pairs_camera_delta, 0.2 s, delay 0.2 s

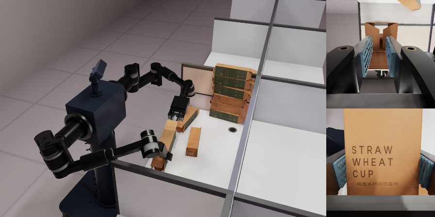R -9 255 1608, 16 43 89, 95 16 -25, 61. L 54 89 1754, -30 71 -64, 95 17 -25, 19. Base. Head 23 42. Camera 1304, 0 -83 -56

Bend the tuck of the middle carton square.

R: position x=+0 y=+0 z=+0 grip=-1 | L: position x=+5 y=-35 z=-3 rotation rx=-0.1 ry=-0.2 rz=+0.1 grip=+1 | base forward=+0 left=+0 turn_left=+0.1 | head pan=+0.0 tilt=-0.1
